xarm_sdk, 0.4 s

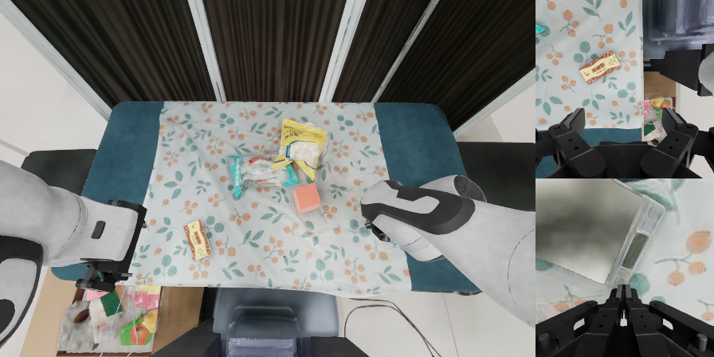R 443 -335 37, 2 17 -99, -99 13 1, 2. L 325 247 306, -4 2 -100, -100 4 4, 85. Camera 282 -25 761, 40 3 -92, 2 -100 -2
right.set_servo_cartesian([443.2, -335.0, 36.6, 179.6, 9.8, -97.7])
right.set_gripper_position(15)
left.set_servo_cartesian([325.0, 247.1, 305.8, 177.9, 1.0, -92.5])
left.set_gripper_position(850)

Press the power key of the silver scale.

right.set_servo_cartesian([443.0, -335.1, 28.4, 179.7, 9.7, -97.5])
right.set_gripper_position(3)
